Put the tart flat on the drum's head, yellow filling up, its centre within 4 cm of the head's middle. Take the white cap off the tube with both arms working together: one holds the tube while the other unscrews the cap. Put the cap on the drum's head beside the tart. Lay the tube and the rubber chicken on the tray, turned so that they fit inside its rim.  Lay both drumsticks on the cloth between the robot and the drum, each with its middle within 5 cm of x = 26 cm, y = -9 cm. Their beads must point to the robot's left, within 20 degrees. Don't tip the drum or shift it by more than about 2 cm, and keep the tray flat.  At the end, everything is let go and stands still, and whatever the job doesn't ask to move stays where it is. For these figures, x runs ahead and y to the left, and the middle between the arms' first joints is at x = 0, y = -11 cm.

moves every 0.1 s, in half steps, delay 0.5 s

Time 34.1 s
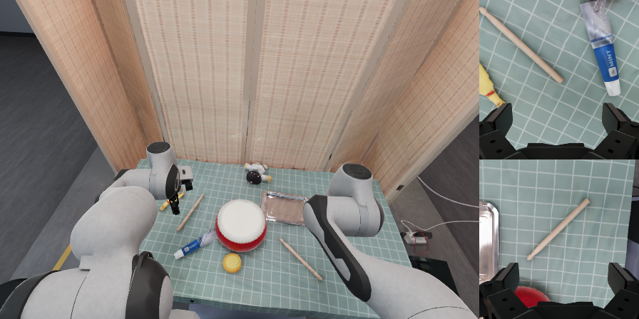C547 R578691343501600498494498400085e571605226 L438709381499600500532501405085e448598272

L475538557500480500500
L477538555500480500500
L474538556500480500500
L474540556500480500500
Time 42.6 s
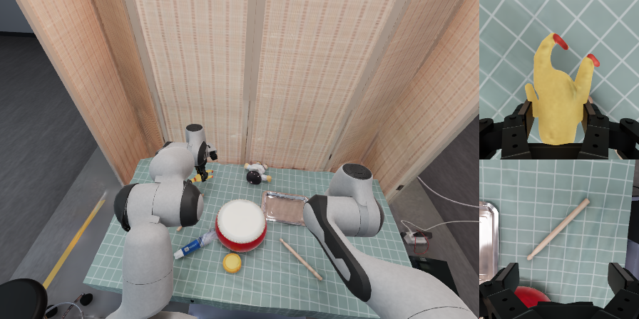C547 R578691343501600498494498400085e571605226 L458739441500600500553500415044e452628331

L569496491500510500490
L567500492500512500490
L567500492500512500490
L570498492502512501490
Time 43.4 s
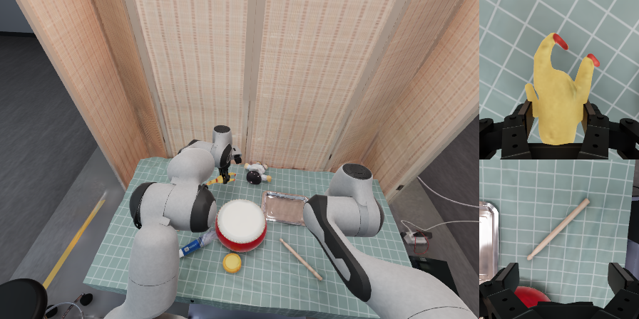C547 R578691343501600498494498400085e571605226 L487737437500600499538499407044e461628330

L570500486500510500490
L567500487500510500490
L567502487500510500490
L568504485500512500490
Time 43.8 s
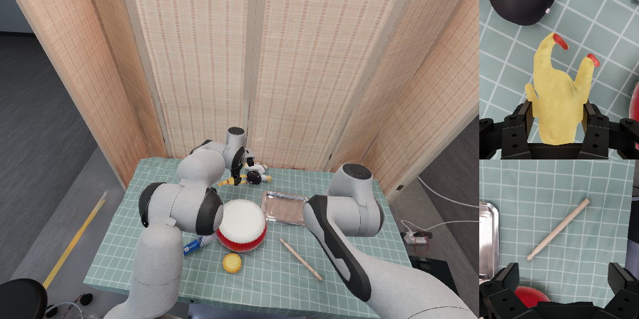C547 R578691343501600498494498400085e571605226 L502737435500600499530499405044e466629330

L568504485500512500490
L566504484500510500490
L565504483500510500490
L566506481502510501490
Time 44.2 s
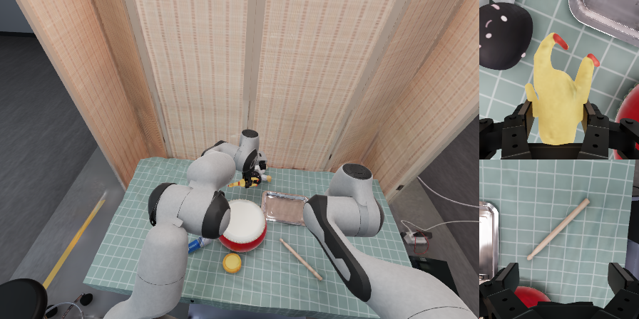C547 R578691343501600498494498400085e571605226 L516738432500600499523499403044e471631330

L567506479502510501490
L566506478500512500490
L563508478500512500490
L561510477500510500490
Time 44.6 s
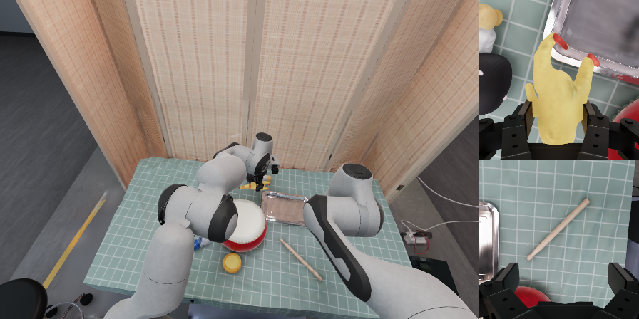C547 R578691343501600498494498400085e571605226 L530739428500600499514499401044e476633330

L564512474500510500490
L562514470499510502490
L558516469500510500490
L553520465500512500490
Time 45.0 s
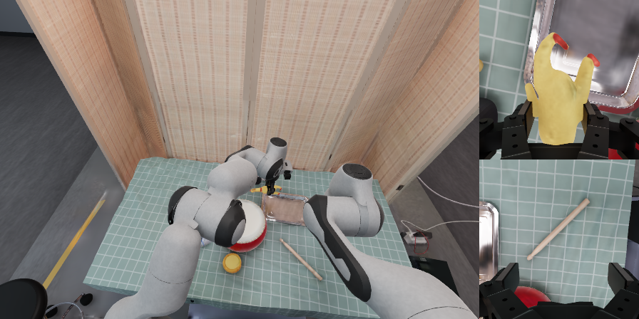C547 R578691343501600498494498400085e571605226 L544740423500600500506500400044e481636329

L551522461500512500490
L540528455500510500490
L532528456501510498490
L515520471501506498490
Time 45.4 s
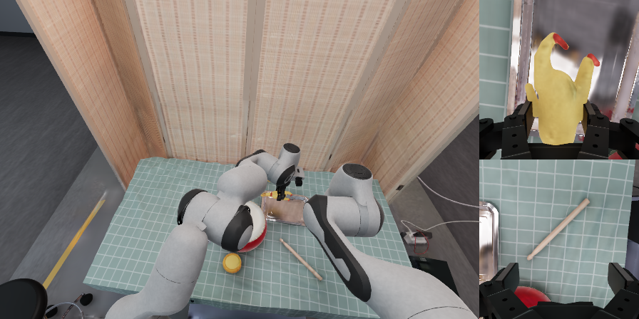C547 R578691343501600498494498400085e571605226 L557743417500600499498499400044e487640329

L504520482500504500490
L499524489
L500532484500504500490
L504528488
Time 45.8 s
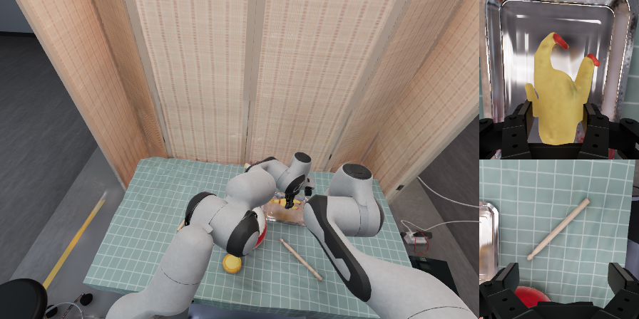C547 R578691343501600498494498400085e571605226 L567748408499600499490499401043e491642327

L502510494
L500506500
L499510502
L500516500
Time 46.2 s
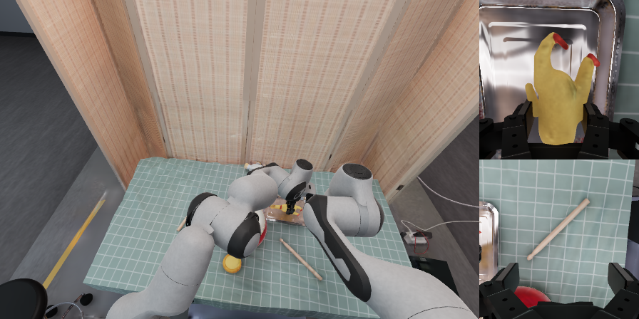C547 R578691343501600498494498400085e571605226 L568754403499600499487499401043e492642327

L502516501
L502514501
L500508503
L500504503
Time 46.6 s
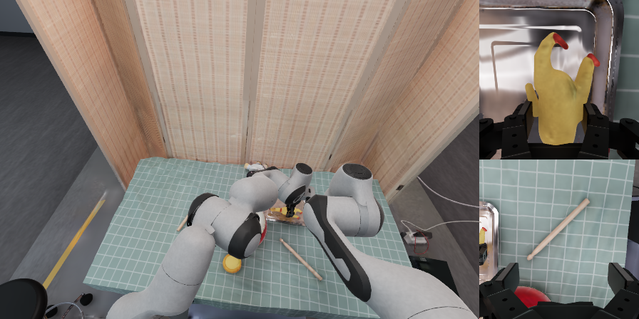C547 R578691343501600498494498400085e571605226 L569757402499600499486499401043e492643327

hold
L502500501501500498518
L502502501500500500518
L500504500500500500518
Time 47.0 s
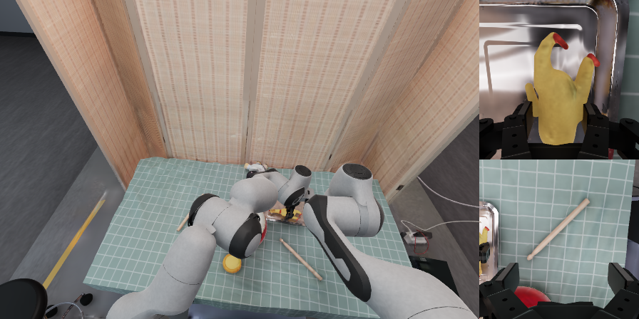C547 R578691343501600498494498400085e571605226 L569760402500600499486499401043e493644327

L500502500500500500512
hold
hold
hold
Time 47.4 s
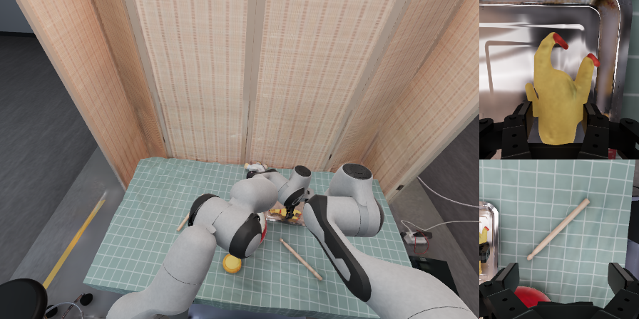C547 R578691343501600498494498400085e571605226 L569760402500600499486499401046e493644327

R476510499502488501500 L500474500
R454520497503478500500 L500448500
R443526495504476501500 L494426498499508502500
R453522496503478500500 L491424495497516500500
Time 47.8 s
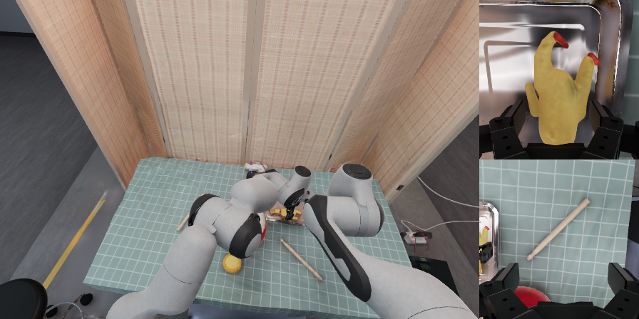C547 R578691343501600498494498400085e572605226 L569761402500600499486499401061e492644327

R460518499504480501500 L490434497497518500500
R453520498503478500500 L477438497496520499500
R446526498504476501500 L465438495494526501500
R458520498503482500500 L467452497496520499500
R454522500503480500500 L463460499496520499500
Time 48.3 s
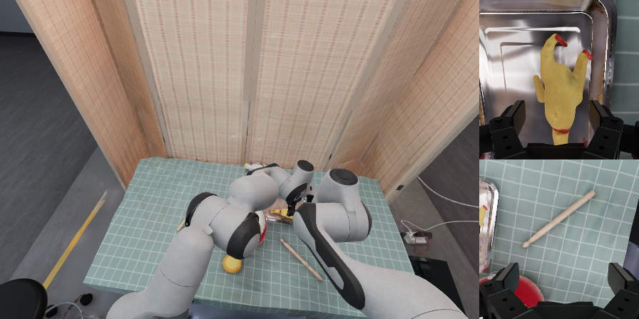C547 R569694342502600500509500400085e573606225 L569750403499600500482500402061e491639325

R446528498503472500500 L458464495496524499500
R431534497504468501500 L441458497494526501495
R434536496504470498500 L434456499496526499495
R440534498504470498500 L435468495496526499500
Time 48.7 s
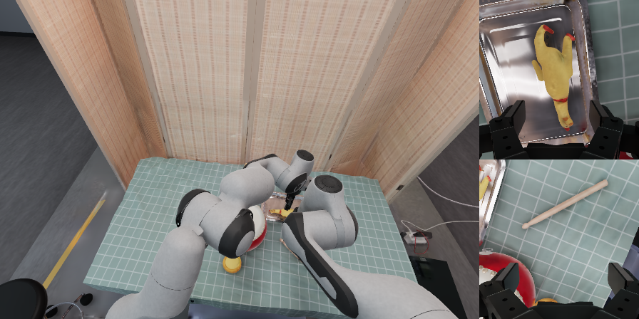C547 R560698342502600503525502403085e576606225 L564737403499600498467498406061e486632323

R436536500504470498500 L435478495496526499500
R437538499504470498500 L434480496496526499500
R438536497504470498500 L433480498494528498500
R438536497504470498500 L431484497494528498500
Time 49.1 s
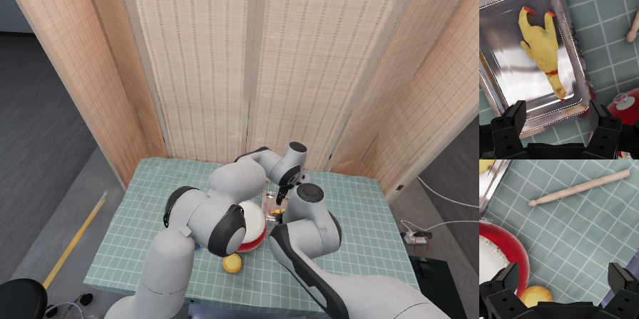C547 R548704341502600505544504410085e578605228 L554728404498600496451496413058e480626321

R440538498504470498500 L430486495496526499500
R440542498504470498500 L431488497496526499500
R442542500505470497500 L433488495495526496500
R442542500505470497500 L431492497495526496496
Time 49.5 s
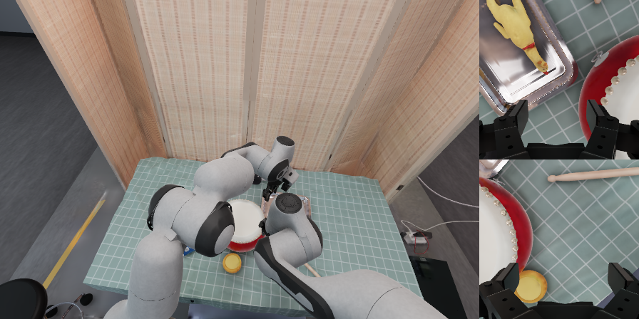C547 R535711340502600509563506423085e578602235 L540723404496600495435494424056e473620318

R442544500504470495500 L428494497495526496500
R444548499504470495500 L431496497496526499500
R446548501504470495500 L433498498494526498500
R449550500504470495500 L430500498494526498500
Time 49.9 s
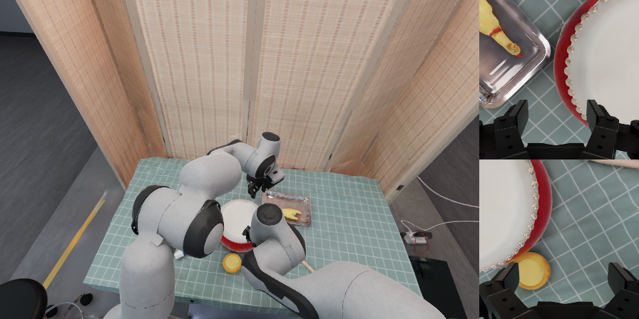C547 R523719339501599512579506439085e575600244 L526721404495600492421492439056e467615315

R453552501504470495500 L429500500495526496500
R459558503504472495500 L431502497495526496500
R463564501505472494500 L433502498495526496500
R473562505505472494500 L432506499495526496500
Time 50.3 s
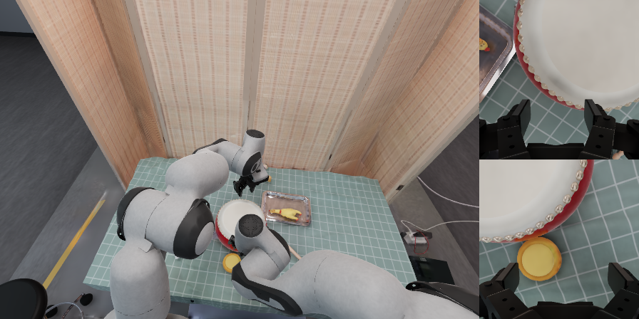C547 R511729339501599515591505458085e569598256 L511720404495599490411491455052e461612312

R481560505505474497500 L432506499495526496500
R493534505504486498500 L430508498495526496495
R498512503 L432508499497526498495
R498494503 L430510501497526498495
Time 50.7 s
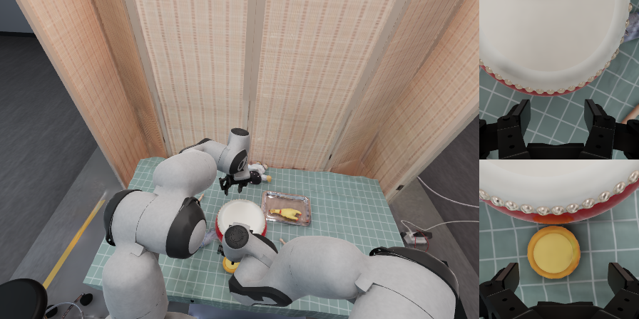C547 R502740338501598518598502480085e562599270 L496720405494599488404491473052e457610310

L432512499495526496500
L432514499495526496500
L432516499495526496500
L433520501495526496500
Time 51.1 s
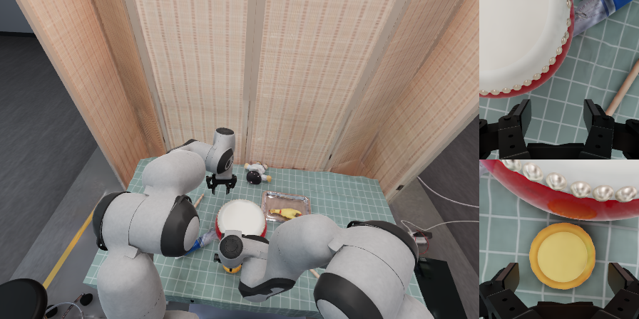C547 R499750338501598520600500494085e558602284 L482721405493599486401492493049e453609310

L436522500495526496500
L460514502497516498500
L469514501498512499500
L473516502498516499500
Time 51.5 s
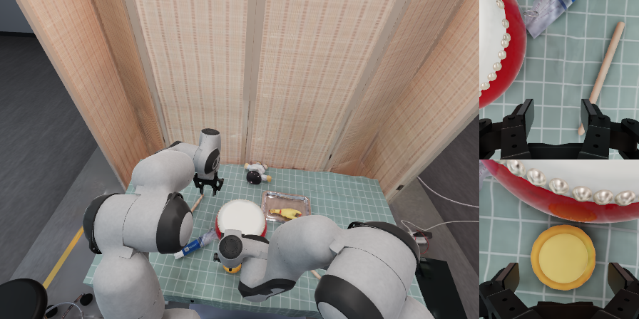C547 R499749338501598521600500494085e558602283 L467724405492598484401494512045e450609310

L463520501497514498500
L472516500498510496500
L484512500500508497500
L493512499498508499500
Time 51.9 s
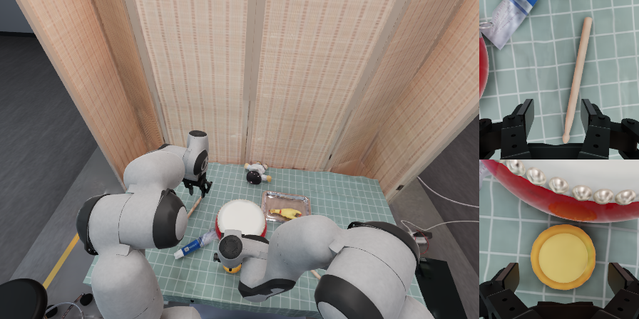C547 R499749338501598521600500494085e558602283 L456727405492598482404497527045e446610311

L491518498498508499500
L489516501498506499500
L489512501498506499500
L490510500498506499500
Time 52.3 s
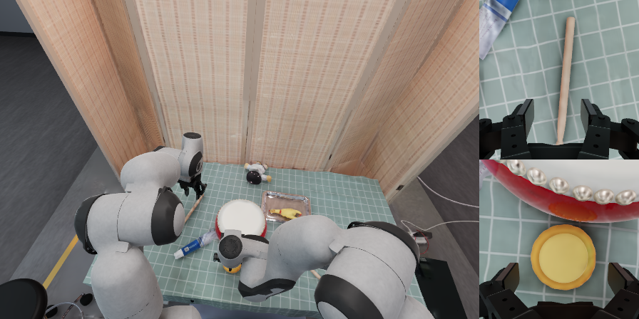C547 R499749338501598521600500494085e558602283 L450730405491598482406498535045e445611312

L492512501498506499500
L493508502
L496504502
Le490500500
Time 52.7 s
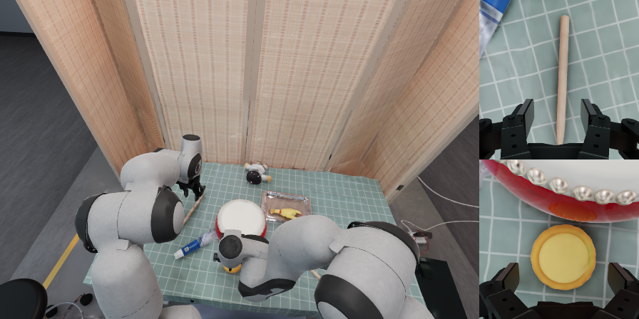C547 R499749338501598521600500494085e558602283 L448733405491598481408499539045e444612314

Le490500500
hold
hold
hold
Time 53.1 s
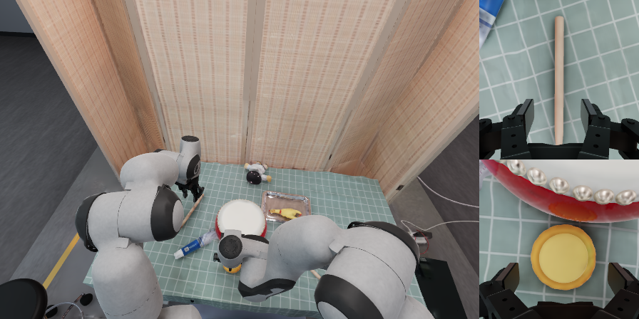C547 R499749338501598521600500494085e558602283 L447735405491598481409500542045e443612315

hold
hold
hold
hold
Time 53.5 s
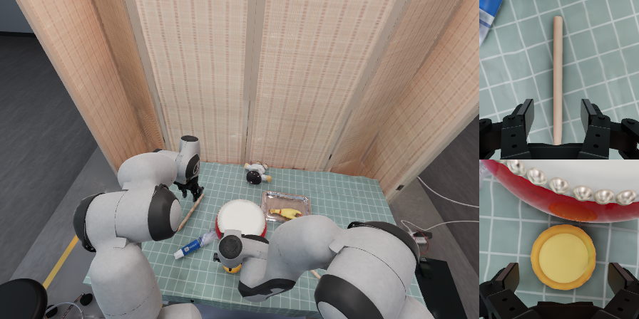C547 R499749338501598521600500494085e558602283 L446735405491598481409500542045e442613315

hold
hold
hold
hold
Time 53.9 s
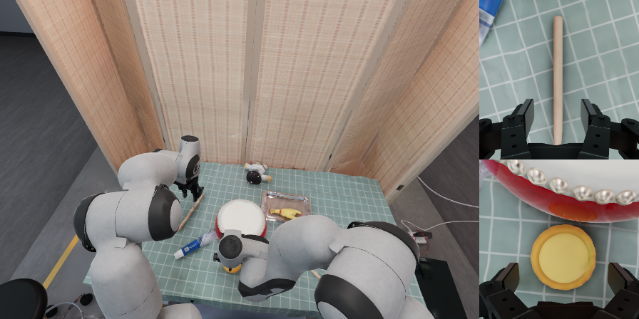C547 R499749338501598521600500494085e558602283 L446735405491598481409500542045e442613315

hold
R502518507
R503536515
R503542515
R501534511
R499522502
R498524499
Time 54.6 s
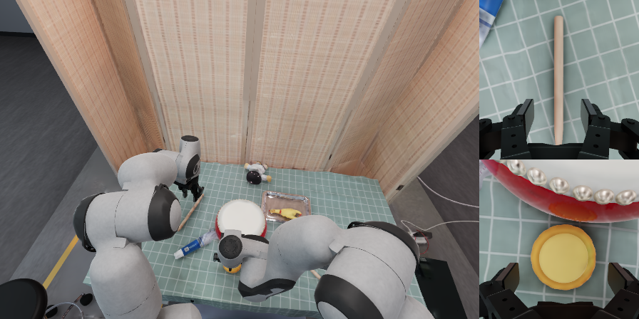C547 R499749338501598521600500494085e557603284 L447735405491598481409500542045e442613315

R499528502
R499526504
R499514502
R500506500
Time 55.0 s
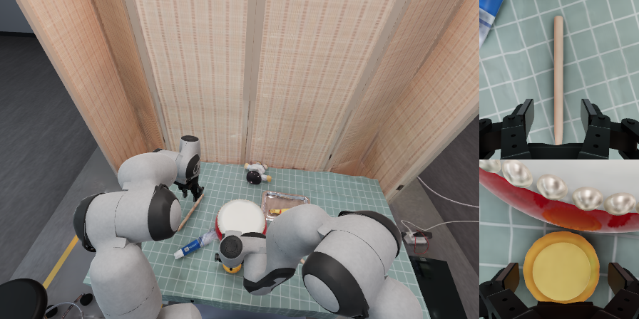C547 R500757340502598521600500494085e555606293 L447735405491598481409500542045e442613315

R500500500499500502465
R502502501499500502465
R502502501500500500468
R503502500500500500478
